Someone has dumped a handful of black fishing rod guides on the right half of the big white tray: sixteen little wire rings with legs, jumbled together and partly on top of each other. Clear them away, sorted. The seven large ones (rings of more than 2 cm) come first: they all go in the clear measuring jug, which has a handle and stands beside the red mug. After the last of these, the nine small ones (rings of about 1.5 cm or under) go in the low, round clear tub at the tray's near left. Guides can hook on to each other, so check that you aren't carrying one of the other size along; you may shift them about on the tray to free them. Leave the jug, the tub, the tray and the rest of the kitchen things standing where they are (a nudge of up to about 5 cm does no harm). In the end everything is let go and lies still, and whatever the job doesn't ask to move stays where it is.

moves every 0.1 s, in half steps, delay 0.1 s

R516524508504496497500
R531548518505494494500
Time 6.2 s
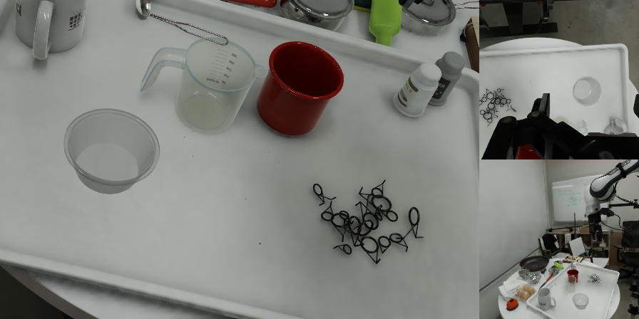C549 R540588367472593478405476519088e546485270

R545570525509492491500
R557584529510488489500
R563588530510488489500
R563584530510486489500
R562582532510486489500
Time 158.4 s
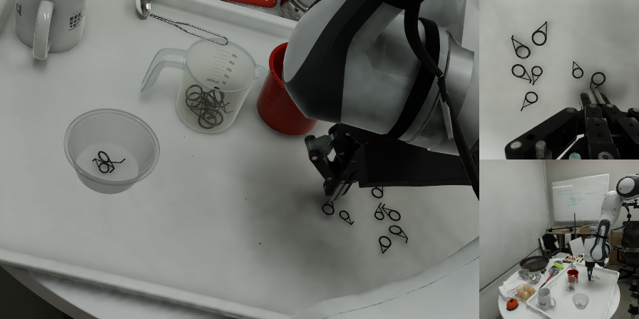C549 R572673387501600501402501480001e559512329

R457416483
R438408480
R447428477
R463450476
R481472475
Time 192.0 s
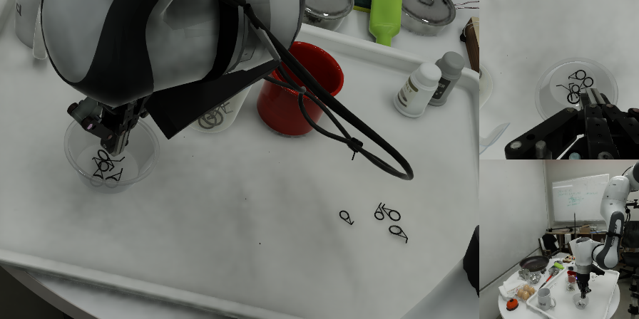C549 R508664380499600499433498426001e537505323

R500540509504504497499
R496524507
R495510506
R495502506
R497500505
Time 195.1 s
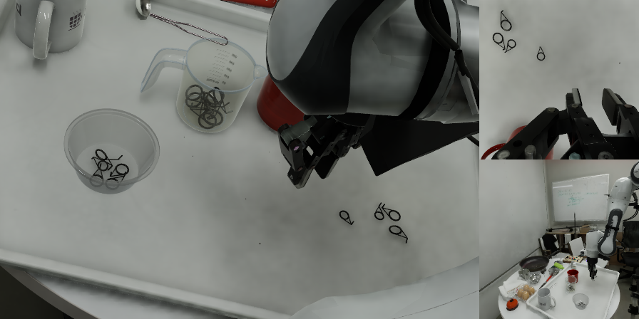C549 R566661378502600500415502448030e559501317

R640530495500512504500
R618530502500510504500
R587528506500506504500
R563524510500504504500
R543520508
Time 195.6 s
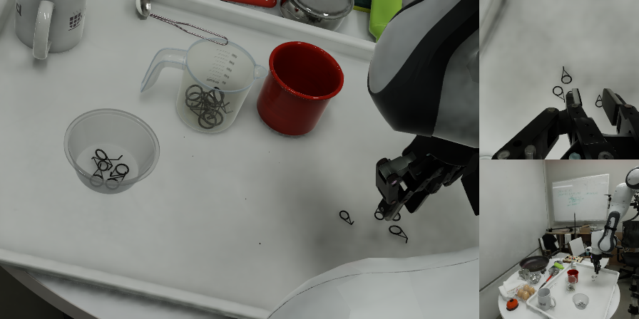C549 R588665376502600500411502455030e569505318

R532516507501502503500
R520510506
R512506506
R506504505
R504504505
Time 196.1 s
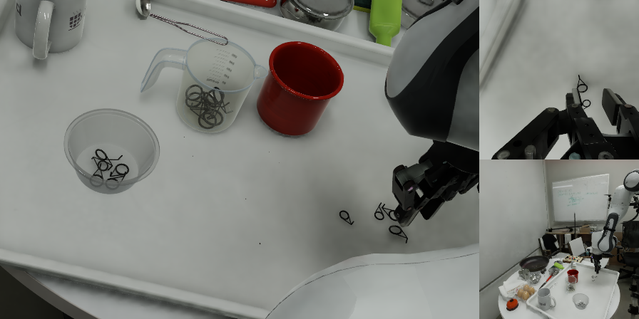C549 R592666376502600500410502456030e571507319

R504504505
R504504505
R504502505
R503502504
hold
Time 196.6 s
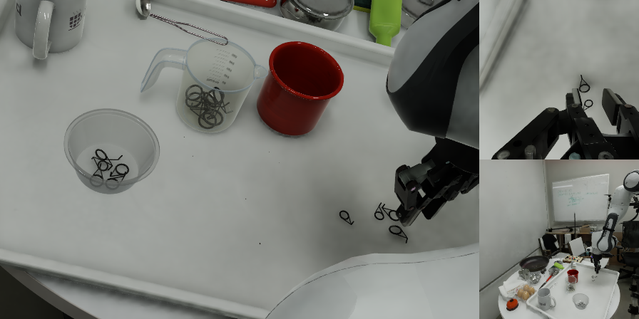C549 R593666377501600500410501456030e571507319

hold
R496500500
hold
hold
hold
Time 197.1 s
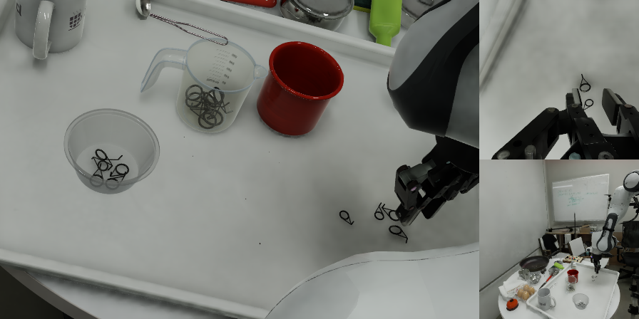C549 R592667377501600500410501456030e572508320

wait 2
R501514498
R499528497
R501528498
R502534501
R505532503
R507526504
R507524504
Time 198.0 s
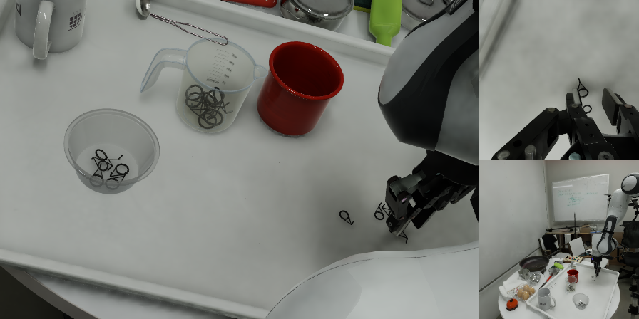C549 R591672376499600500410500456030e574510322

R507522504
R507516504
R507514504
R507514504
R507512504
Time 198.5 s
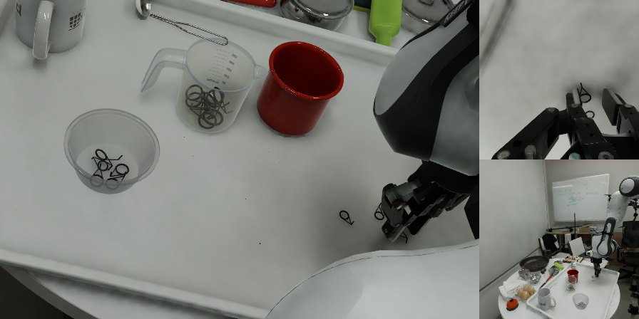C549 R592675376499600500410499456030e575513324

R505512503
R505510503
R505510503
R505508503
R505508503
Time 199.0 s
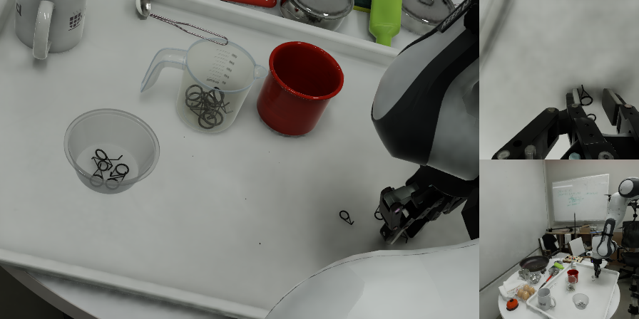C549 R592676376499600500410499456030e575514325

R505506503
R504504505
R504502505
R505502503
R504502502
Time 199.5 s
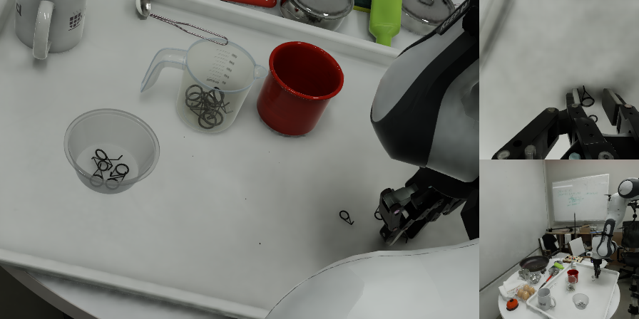C549 R592676377499600500410500456030e575514325

hold
hold
hold
hold
hold
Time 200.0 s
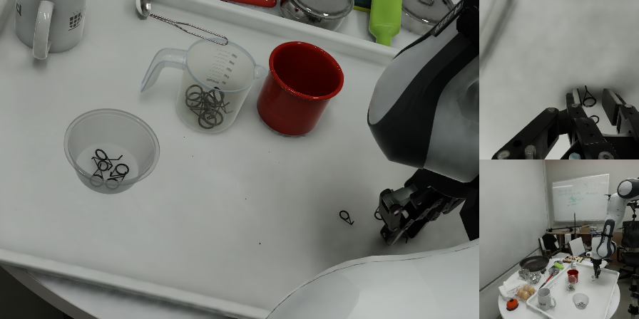C549 R592677377501600500411501455030e574514326

hold
R500502500
hold
hold
hold
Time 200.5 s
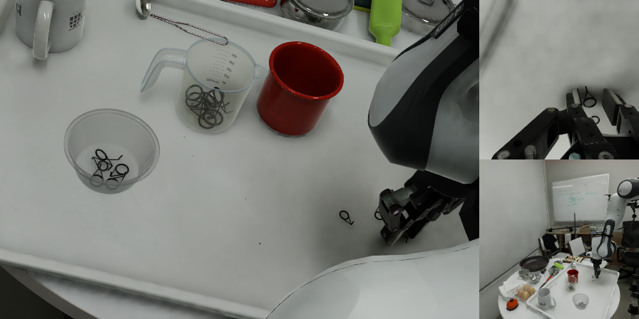C549 R592677377501600500410501456029e574515326

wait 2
R500500500499500502471
R500500500499500502471
R500498500499500502473
R498498499499500502483
R498498499499500502486
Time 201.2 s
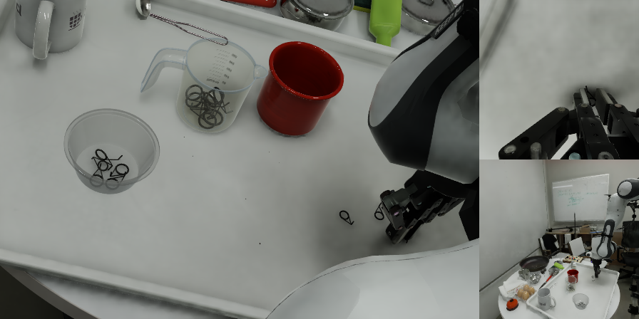C549 R593677377501600500410501456014e574515326

R498498499499500502486
R496498498499500502486
hold
hold
hold
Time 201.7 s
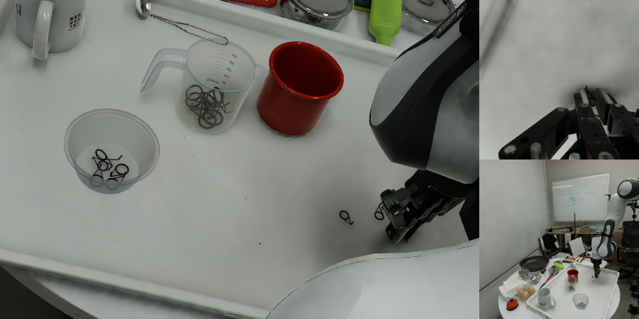C549 R592677377500600501410500456014e575515326

hold
hold
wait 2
R501480498
R501462498
R482436500
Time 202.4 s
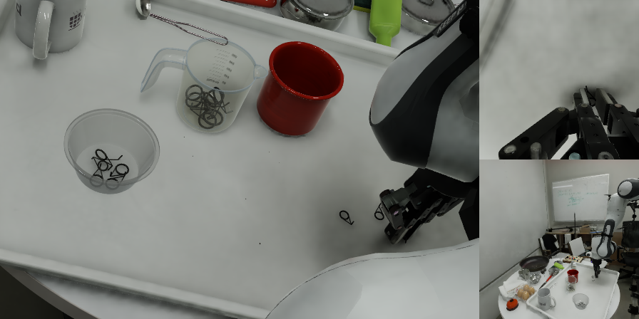C549 R592676377500600500410500456014e574513325

R463412501
R437404499
R420404495
R434428489
R455454486
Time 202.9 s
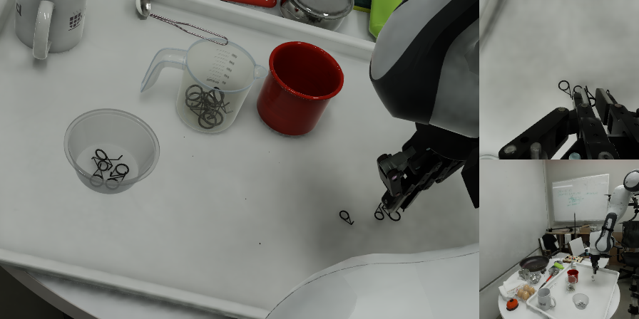C549 R585665380500600500411500454014e570506319

R476476485
R488488487
R492494489
R493494492
R494492495
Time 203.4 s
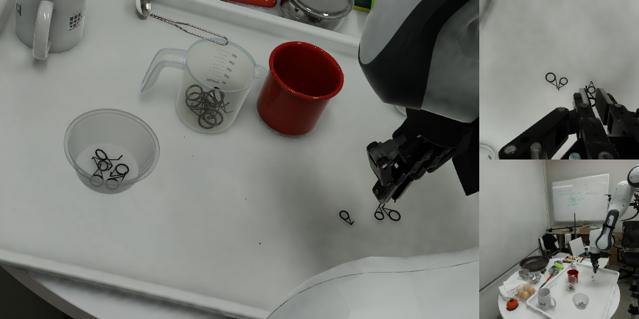C549 R582661378499600499411499455014e567503316

R495492497
R498494499
hold
hold
hold
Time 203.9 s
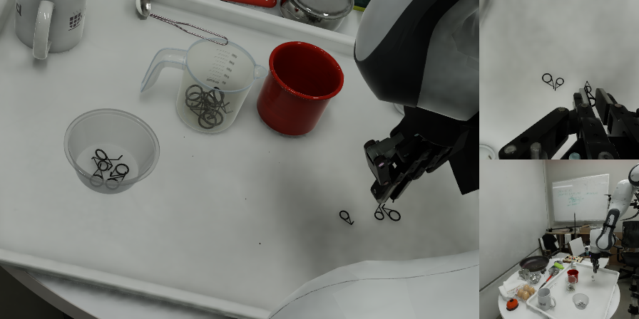C549 R581660377500600499410500456014e565502316

R501504503
R500502504
R500502504
R500502504
R500502504
R500504504
R499504502
R499504502
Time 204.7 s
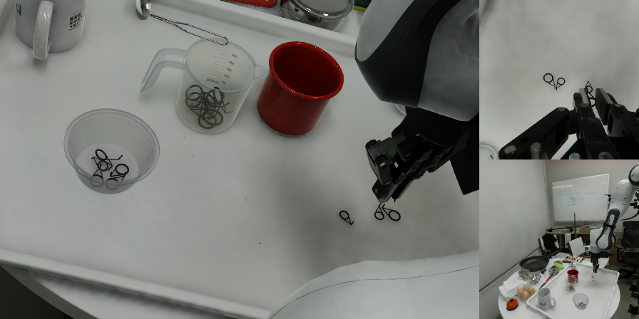C549 R581660378500600500410500456014e565502316

R499504502
R500504500
R500504500
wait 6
R468496506
R435492509
R384486512
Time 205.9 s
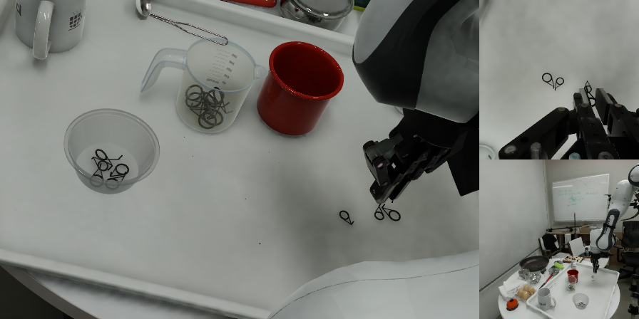C549 R579660378500600500410500455014e563502316

R347480514
R324476511
R318470508
R321472507
R326474505
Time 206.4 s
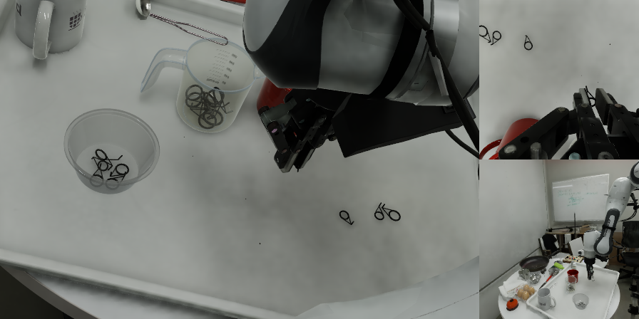C549 R547659383499600501411500454014e552501318

R331478505
R334480509
R351500511
R366522512496504495490
R415552508496504495490
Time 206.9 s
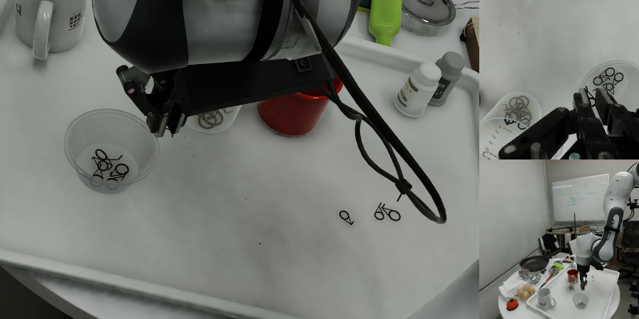C549 R514657384498600503411499455014e539502320

R458576508494502495490
R495578509496502495490
R512572513
R513556514
R507542513
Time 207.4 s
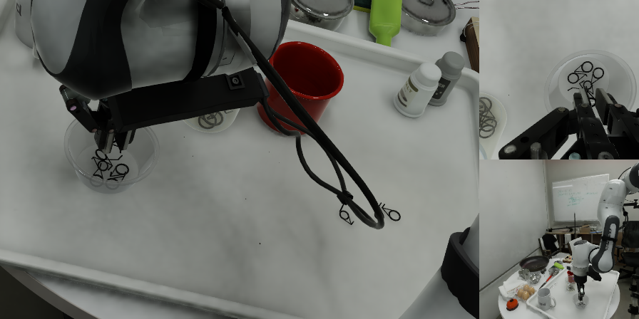C549 R508669384499600500411499455014e533509326

R502524510
R500510509
R500504509
R501500507
R502500505
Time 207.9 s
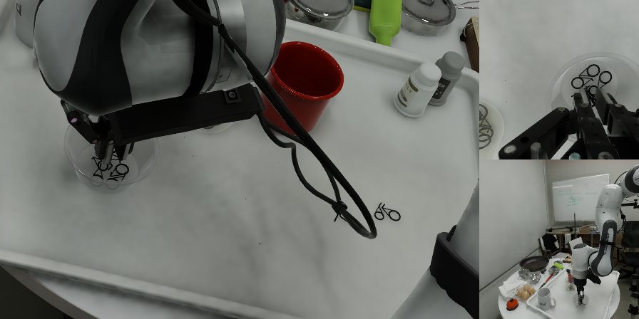C549 R508672385499600500411499455014e533512329

R502500505
R503500504
hold
hold
hold
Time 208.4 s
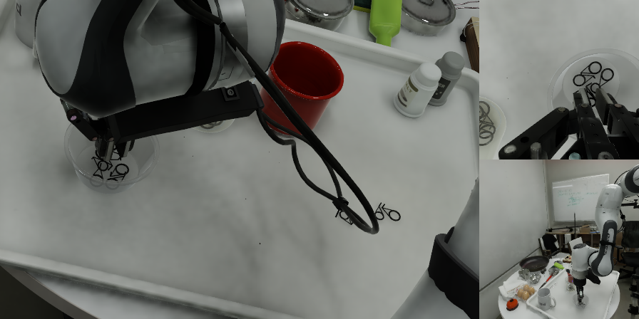C549 R508672385500600501410500456014e532512329

hold
R501500498498500499514
R501500498498500499507
R501500498498500499507
hold
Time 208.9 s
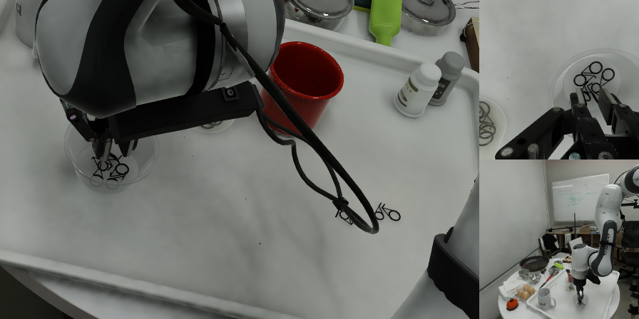C549 R508672386500600501410500456021e532512329

hold
hold
hold
R500476500500500500494
R500454500500500500494
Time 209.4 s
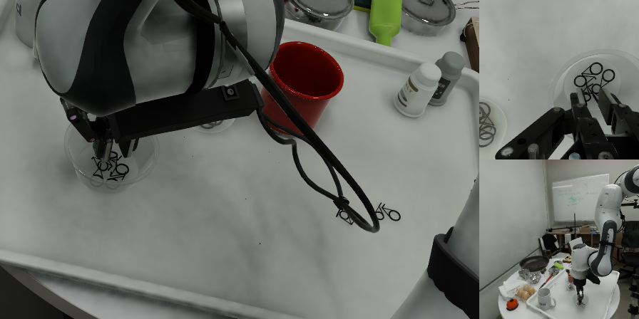C549 R509672385500600500410500456020e533511328

R515416497
R530382493
R582398484
R633428469
R669468459
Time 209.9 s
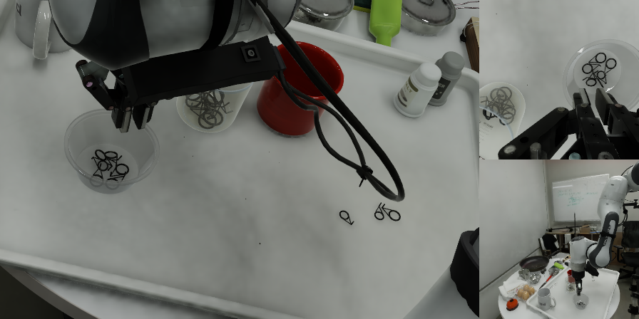C549 R516659388502600501410502456015e538505323

R684496453
R681510458
R673516465504498506500
R665518472506496505500
R660522477506496505500
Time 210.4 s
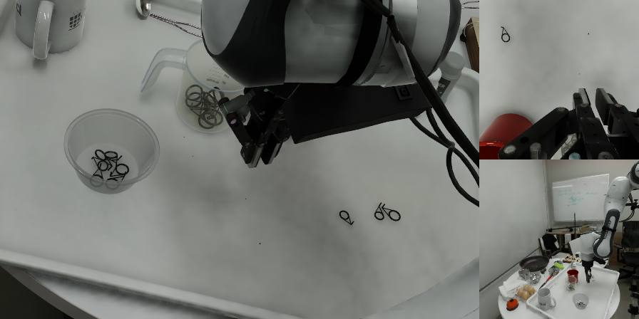C549 R552661381502600497410501457015e552502320

R636526480506496505500
R616528485506496505500
R583526491507496504500
R563522501507496504500
R542516506507496504500
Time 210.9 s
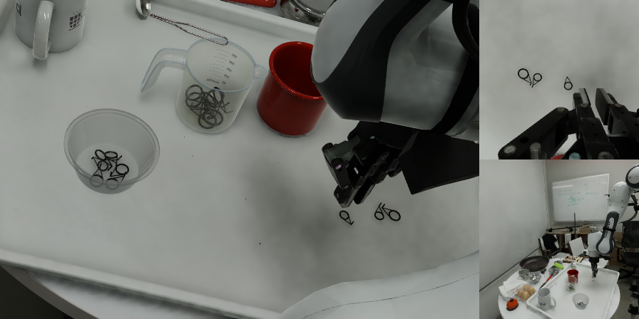C549 R574665377501600497409500458015e562504320

R532512507507496504500
R520508508507496504500
R512504508508496502500
R504502509508496502500
R503502508508496502500
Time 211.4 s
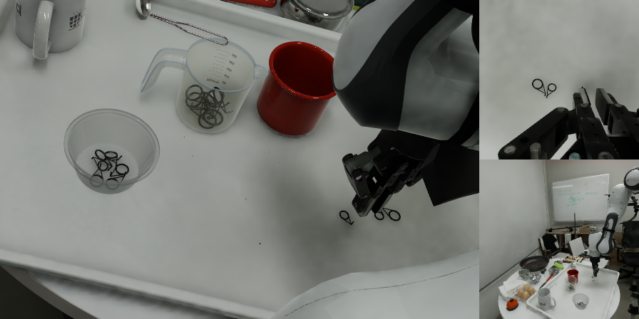C549 R578666377501600497409500457015e565506321

R503502508505496503500
R503502508505496503500
R502502505505496503500
hold
hold
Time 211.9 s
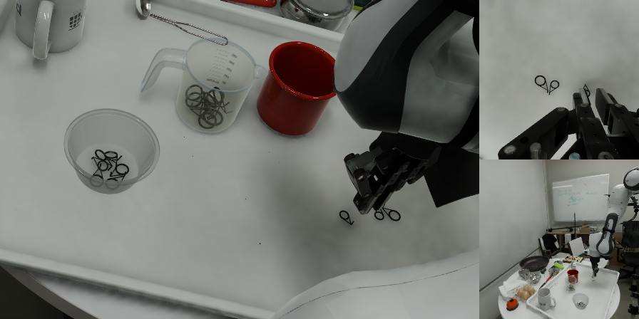C549 R579667378501600500411501455015e565506321

hold
R496498498
R496498498
R497498496
R499498497
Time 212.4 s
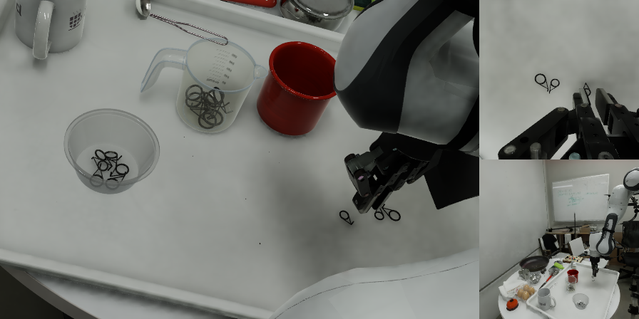C549 R578667378500600500411500455015e566506321

R500498496
R500498496
hold
hold
hold
R502496501
R502496501
R502496501
R502496501
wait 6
R499520497
R499540497
R500550500
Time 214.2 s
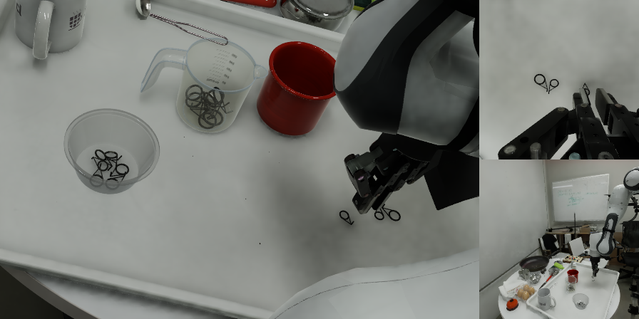C549 R578667378500600500410500455015e566506321

R501556503
R499552506
R500544513
R500536518
R500528518
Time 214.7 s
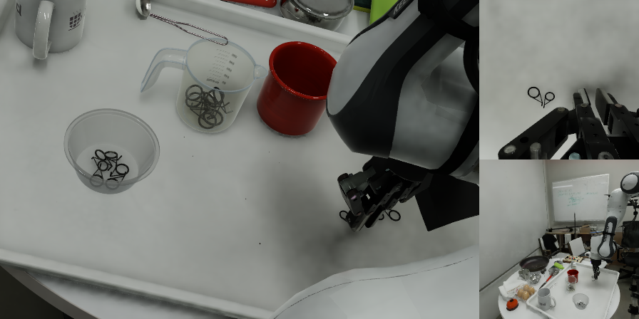C549 R578673376499600500410499456015e568510324

R500524518
R501522516
R501520516
R502520514
R502520514
